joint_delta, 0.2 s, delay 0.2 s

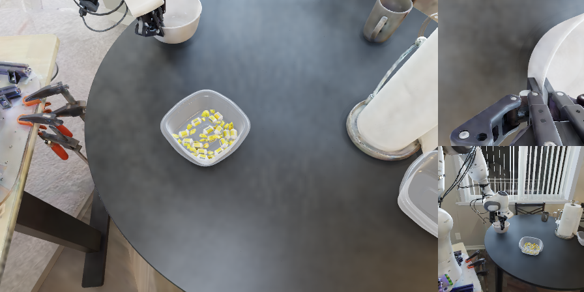R joints 21 14 7 -143 47 166 7, 457 225 85, 12 28 -95, 39 87 30, 9. Camera 560 -374 587, 4 46 -89, 100 -7 1

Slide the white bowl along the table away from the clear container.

R550529494541464513586491
